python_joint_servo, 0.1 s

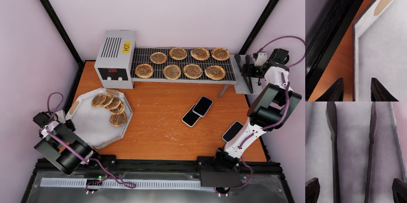R joints -29 110 91 -30 -19 -19, 473 -514 179, 70 -2 -72, -6 -100 -3, 79. L joints 56 69 25 -20 13 24, 174 487 40, 44 22 -87, 47 -88 1, 29. Camera -147 1 851, 52 2 -85, 2 -100 -2
right.servo_j([-0.510, 1.923, 1.590, -0.523, -0.331, -0.327])
right.gripper.move(0.079)
left.servo_j([0.971, 1.202, 0.444, -0.353, 0.233, 0.423])
left.gripper.move(0.029)

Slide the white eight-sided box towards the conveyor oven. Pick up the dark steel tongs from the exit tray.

right.servo_j([-0.480, 1.973, 1.593, -0.443, -0.299, -0.311])
right.gripper.move(0.070)
left.servo_j([0.941, 1.207, 0.410, -0.303, 0.208, 0.395])
left.gripper.move(0.003)
